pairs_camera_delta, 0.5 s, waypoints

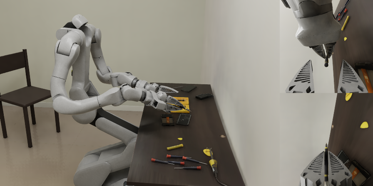R 228 77 1738, 87 24 42, -36 90 23, 11. L 188 52 1767, 83 42 -35, -28 88 38, 119. Camera 811, 0 -94 -34

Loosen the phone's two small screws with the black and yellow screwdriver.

R: position x=+0 y=+0 z=+0 rotation rx=+0.0 ry=+0.0 rz=-0.1 grip=-11 | L: position x=+1 y=+0 z=+0 rotation rx=+0.2 ry=+0.1 rz=-0.1 grip=-87
